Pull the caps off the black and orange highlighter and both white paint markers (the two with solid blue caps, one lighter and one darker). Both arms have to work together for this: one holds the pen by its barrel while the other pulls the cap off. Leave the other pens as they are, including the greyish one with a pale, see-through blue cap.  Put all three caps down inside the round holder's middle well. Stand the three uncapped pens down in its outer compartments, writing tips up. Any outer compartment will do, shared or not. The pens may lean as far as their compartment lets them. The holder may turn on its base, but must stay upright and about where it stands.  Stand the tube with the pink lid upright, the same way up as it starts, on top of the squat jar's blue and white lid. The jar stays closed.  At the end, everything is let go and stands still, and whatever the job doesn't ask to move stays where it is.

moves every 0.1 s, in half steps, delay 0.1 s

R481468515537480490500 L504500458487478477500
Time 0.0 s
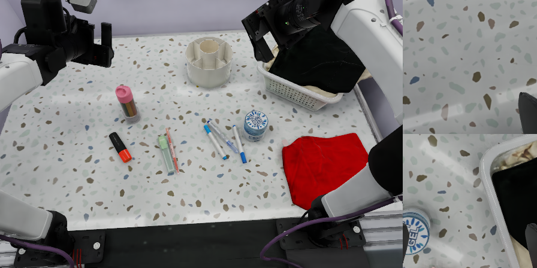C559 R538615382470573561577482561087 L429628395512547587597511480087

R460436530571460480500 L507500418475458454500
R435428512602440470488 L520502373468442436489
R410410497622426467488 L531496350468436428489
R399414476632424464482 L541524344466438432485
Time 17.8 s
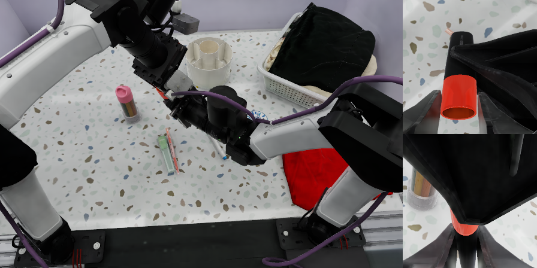C559 R475638360422507562559478578015 L477626360527589535580499440027

R485472487449504555490 L494502496500500502490
R490470495470504538490 L494504496
R496470502484504527490 L494504496
R498470504491504521490 L494504496
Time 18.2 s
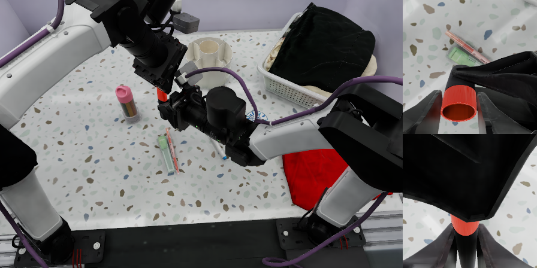C559 R473638357421507561561511578015 L477626360528589536580499440026

R500470506495504518490 L494504496
R500496502491502510490 L485490485494500508490
R500522498488500501490 L478478473489500511490
R498546494483498489490 L487436487498500504490
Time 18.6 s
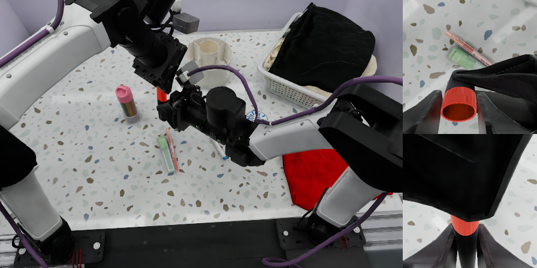C559 R472638356421506560561516578015 L477626360528589536580499440026

R502574492477498479490 L500396504508500494490
R509608490470498464490 L532338540536502472490
R515650485463498452490 L562290570561504450490
R517680481457496443490 L570272570574504436490
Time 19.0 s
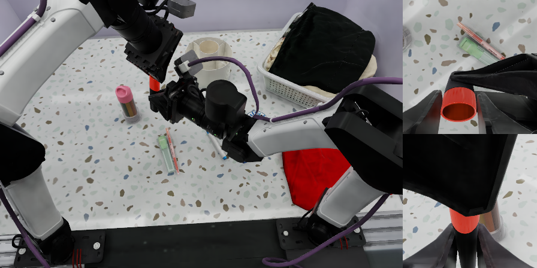C559 R469626357420495560558519579015 L474614361525589539581503441026

R518718473450494433490 L576258571584506427490
R514684467459490445490 L565288554576506436490
R513576481481494475490 L528346530555502459490
R506518494494498494490 L514420527529498480490
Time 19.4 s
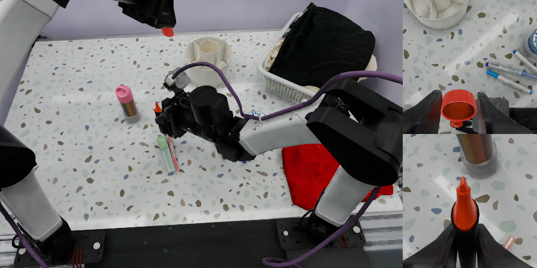C559 R470650355422528556562518576015 L483582368551557565579499439026

R504506498 L508474527514496493490
L519488559512492495490
L533484594516490493490
R524474535514512509490 L544514629514488493490
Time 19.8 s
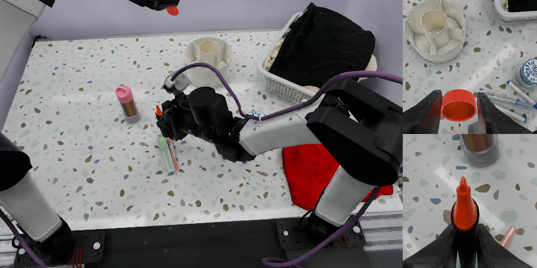C559 R470652354423531555562519576015 L486574370556545570579498438026

R544450567525524516490 L551552653512486497490
R580438603533540518490 L543612651500486504490
R613432627537552518490 L535640650496486508490
R634430638539560518490 L532662644493486510490
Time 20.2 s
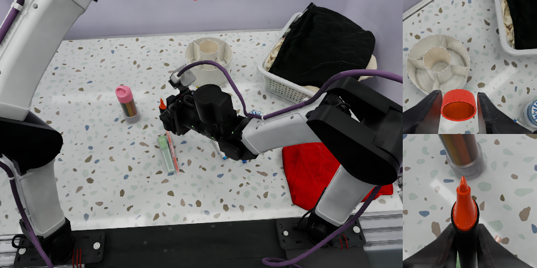C559 R475649360426524563567518572015 L495580387556540573580498440026

R638428636541562516490 L532672640493486510490
R639430630541560514490 L530674634495488510490
R639434626539560512490 L526672630498488508490
R641444625537560510490 L517658619500488506490
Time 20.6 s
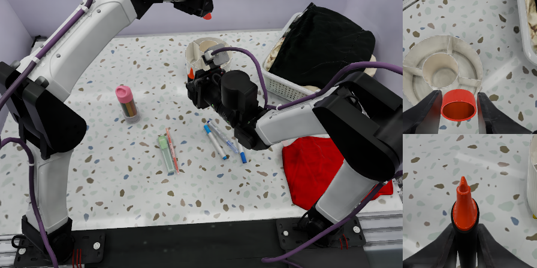C559 R492641380445508583583514553015 L502604403552546572581498442026

R641456623534560508490 L510648607500488506490
R629458618532556508490 L501628590500488506490
R619448615534552508490 L496612576500490506490
R591454590528540506490 L489588557500490508490
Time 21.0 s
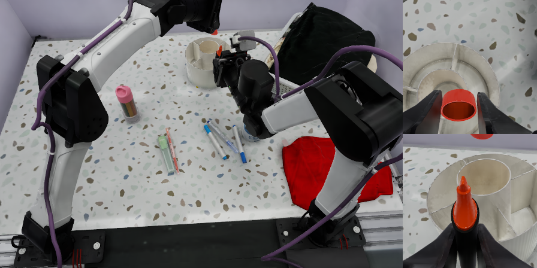C559 R511637398469496595594513531015 L507625415550549571583498444026

R570468568520528503490 L481566545498490508490
R546480537514518501490 L478540535500492506490
R531486522510512499490 L478524531502492506490
R523490511508510496490 L476518529502492506490
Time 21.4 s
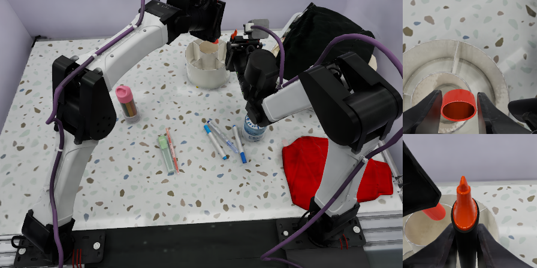C559 R519634407481489598597514520015 L508633418549551571583498444026

R521492509506508496490 L476518529502492506490
R521492509506508496490 L476520529502492506490
R519492509506508496490 L476524527500492506490
R518494507506506498490 L477528523500492508490
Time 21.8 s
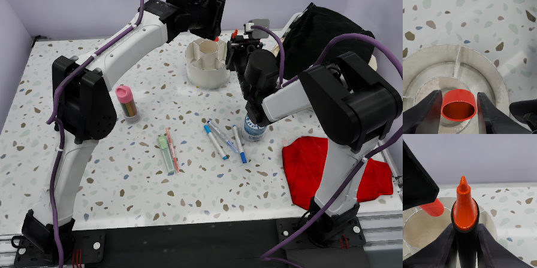C559 R520633408482488598597513519015 L508632419549550571583498444026

R512496505504506498490 L481522515500494506490
R510498505 L490510505500496504490
R506500502 L496498500
L498496498
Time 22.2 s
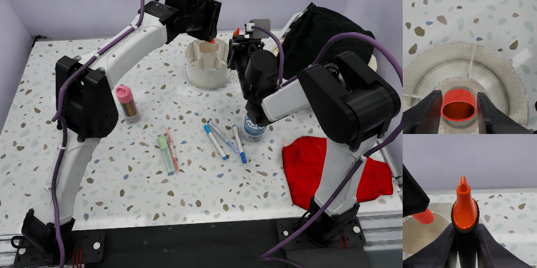C559 R521633408485486598598512517015 L505636422546552572585498447026

L500496498
L500496496
L502496496
L502496496
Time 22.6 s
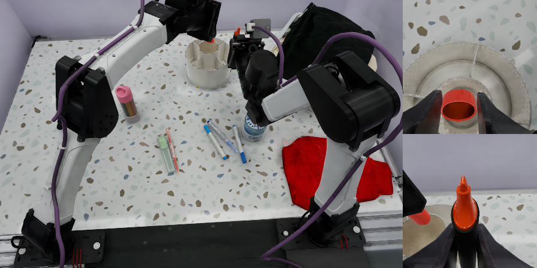C559 R521633409485485598598512517015 L505636422546552573585499447026

L502496496
L502496496
L500498496
L500496496
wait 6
L500494498
L500492500
L500492500
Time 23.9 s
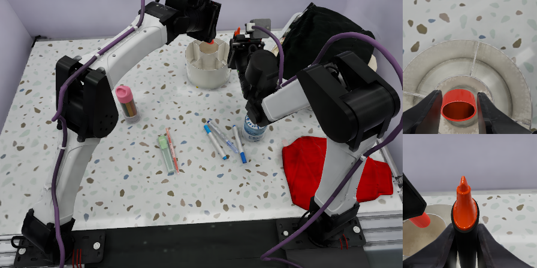C559 R521633409485485598598512517015 L505637422545552572585499447026

L500492500
R488520527 L502504502500500500490
R475538555496500500490 L502516504500500502490
R472558560494500498490 L502528508498500502490
R481570545490500495490 L503536510496500504490
R495564520488500495490 L503554510494500504490
